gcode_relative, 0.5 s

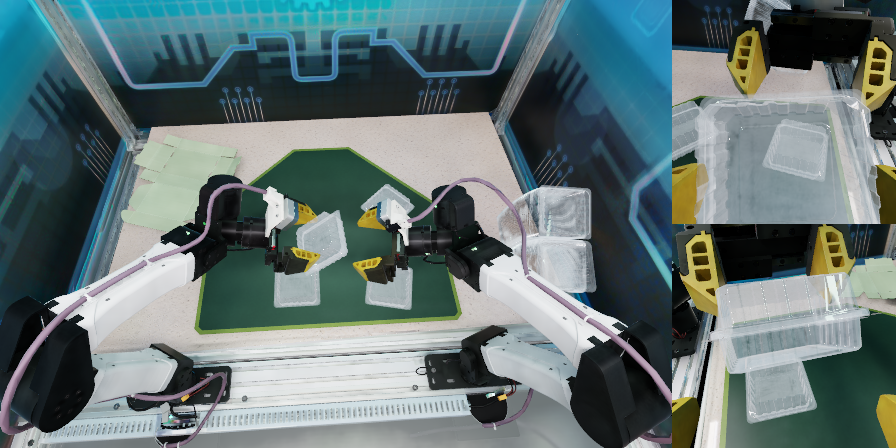R 209 -75 200, 15 95 -27, 98 -18 -6, 92. L 221 19 215, 2 -96 -27, -100 -3 6, 83. Camera -136 -6 824, 53 -3 -85, -6 -100 0

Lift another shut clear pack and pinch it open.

T1 G91 G1 X1.5 Y5.5 Z-1.3 A-0.2 B1.8 C1.1 S93.0
T2 G91 G1 X1.9 Y-0.8 Z-0.5 A0.1 B0.2 C0.0 S67.6
